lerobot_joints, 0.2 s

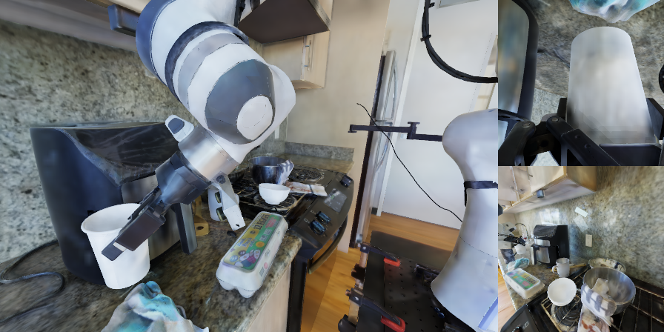R joints 44 17 -3 -117 126 177 -128, 539 402 191, 53 52 -67, -70 72 0, 77. Camera 218 524 385, 53 -81 -26, -84 -55 1
{"j1.pos": 44.2, "j2.pos": 17.3, "j3.pos": -2.7, "j4.pos": -117.3, "j5.pos": 126.1, "j6.pos": 177.0, "j7.pos": -128.2, "grip.pos": 86}

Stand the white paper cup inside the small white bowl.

{"j1.pos": 41.3, "j2.pos": 6.7, "j3.pos": -2.7, "j4.pos": -130.0, "j5.pos": 121.3, "j6.pos": 171.2, "j7.pos": -128.9, "grip.pos": 86}
